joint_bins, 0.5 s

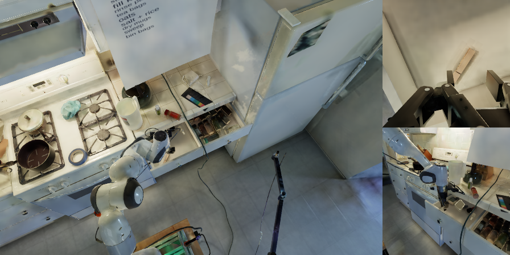R joints -6 41 -28 -106 35 145 144, 551 -345 -98, 8 -1 -100, -31 -95 -1, 47. Camera -61 -250 1436, 42 -20 -89, -43 -90 0

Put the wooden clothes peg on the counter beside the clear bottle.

127 134 131 129 133 132 124 138
